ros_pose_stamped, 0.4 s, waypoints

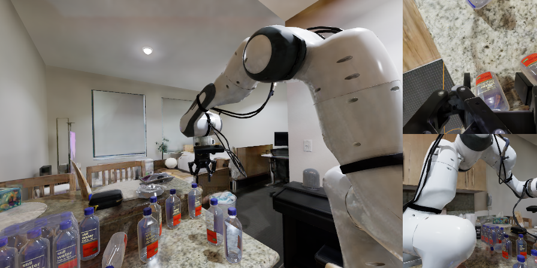R 572 -144 225, 0 -1 -100, 49 87 -1, 56. Camera 26 404 455, 71 -71 0, -71 -71 -3
pose: {position: {x: 0.5722, y: -0.1444, z: 0.2252}, orientation: {x: 0.254, y: 0.967, z: -0.006, w: 0.001}}
gripper: {position: 0.0561}

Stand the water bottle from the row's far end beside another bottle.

pose: {position: {x: 0.6718, y: -0.1782, z: 0.2291}, orientation: {x: 0.247, y: 0.969, z: 0.000, w: 0.002}}
gripper: {position: 0.0555}
